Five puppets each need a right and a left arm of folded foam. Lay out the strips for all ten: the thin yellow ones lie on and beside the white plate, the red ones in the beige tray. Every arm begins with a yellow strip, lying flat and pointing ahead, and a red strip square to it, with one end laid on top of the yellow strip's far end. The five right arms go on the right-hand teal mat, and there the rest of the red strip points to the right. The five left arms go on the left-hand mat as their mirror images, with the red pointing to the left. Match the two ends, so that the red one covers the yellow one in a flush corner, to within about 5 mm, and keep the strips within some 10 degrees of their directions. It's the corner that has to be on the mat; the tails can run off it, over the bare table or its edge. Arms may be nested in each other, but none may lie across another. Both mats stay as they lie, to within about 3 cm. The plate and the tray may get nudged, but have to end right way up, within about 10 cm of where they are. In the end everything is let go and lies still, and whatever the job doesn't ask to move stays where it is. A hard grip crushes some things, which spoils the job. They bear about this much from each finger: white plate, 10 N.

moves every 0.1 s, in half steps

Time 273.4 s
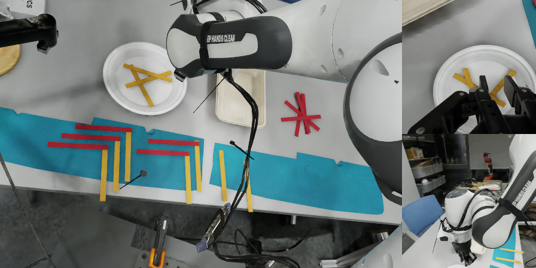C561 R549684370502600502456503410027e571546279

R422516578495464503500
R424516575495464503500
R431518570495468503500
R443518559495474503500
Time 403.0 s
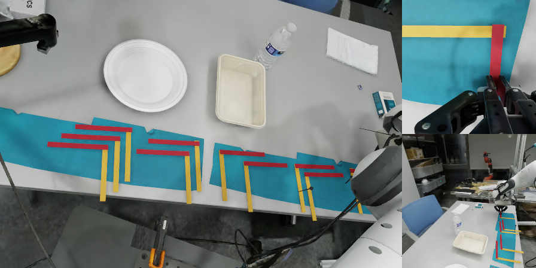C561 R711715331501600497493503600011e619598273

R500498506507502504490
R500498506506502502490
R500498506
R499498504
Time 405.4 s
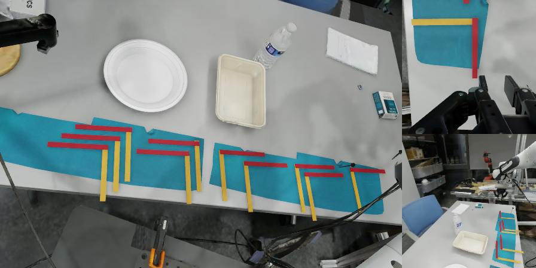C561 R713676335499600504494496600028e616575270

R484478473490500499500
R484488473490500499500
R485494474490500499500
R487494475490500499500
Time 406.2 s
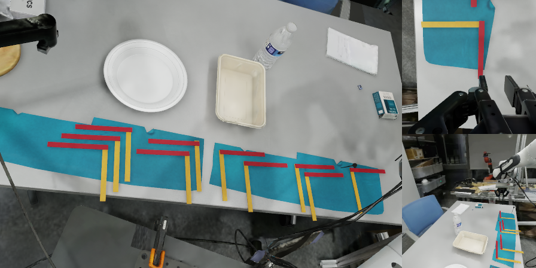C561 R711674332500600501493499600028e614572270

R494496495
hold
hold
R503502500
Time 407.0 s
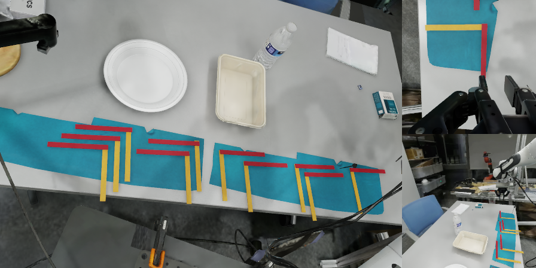C561 R710674331499600500494500600028e614571270

R505502504
R505502504
R505502504
R505502504
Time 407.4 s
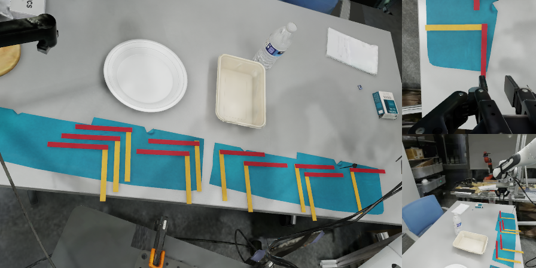C561 R710674331499600500494500600028e614571270

R505502504
R505502504
R505502504
R505502504
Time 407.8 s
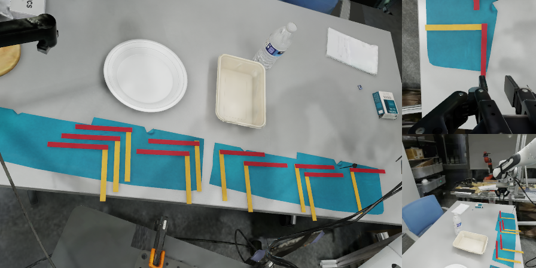C561 R710674331499600500494500600028e614571270

R505502504
R503502503
R503502503
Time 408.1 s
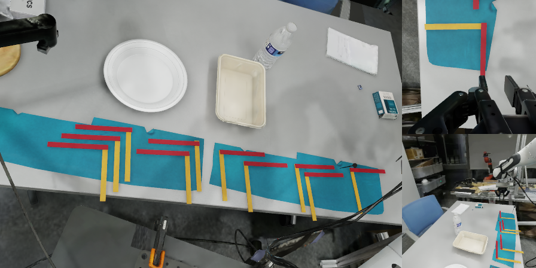C561 R711674331500600500494500600028e614571270

R502504501
done
